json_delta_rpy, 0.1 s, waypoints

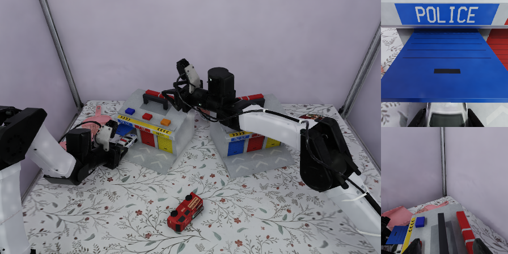R 530 119 225, 53 85 -6, 85 -53 0, 50. L 458 303 33, 81 -38 -44, -43 -91 -1, 39. Camera -173 39 657, 77 2 -64, 2 -100 -1

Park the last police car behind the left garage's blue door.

{"right": {"position": {"x": 7.7, "y": 16.8, "z": -49.7}, "rotation": {"roll": -3.1, "pitch": 3.4, "yaw": 0.8}, "grip": 0.52}, "left": {"position": {"x": 23.3, "y": -8.5, "z": 2.1}, "rotation": {"roll": -1.6, "pitch": -4.8, "yaw": 0.6}, "grip": 0.00}}
